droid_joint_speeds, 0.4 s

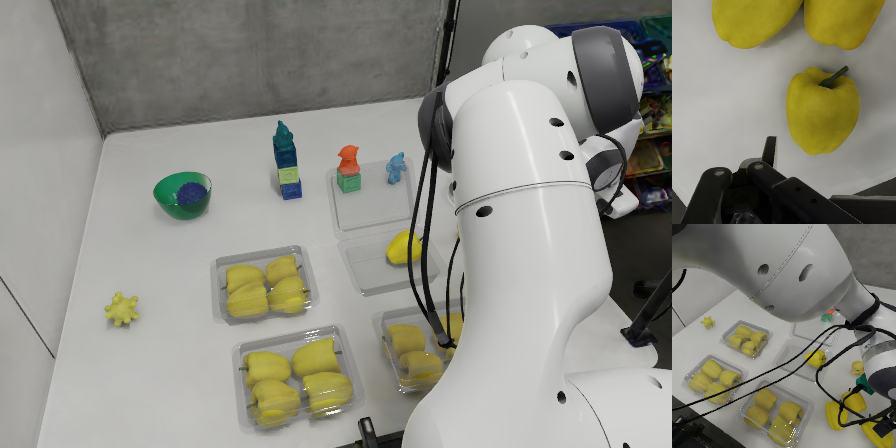R joints -8 55 -39 -97 46 134 51, 485 -444 121, 0 1 -100, 87 -49 -1, 87. Camera -112 214 860, 73 -19 -66, -26 -97 0

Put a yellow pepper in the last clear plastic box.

[-0.05, 0.16, 0.10, 0.07, 0.07, 0.11, 0.02, 0.00]
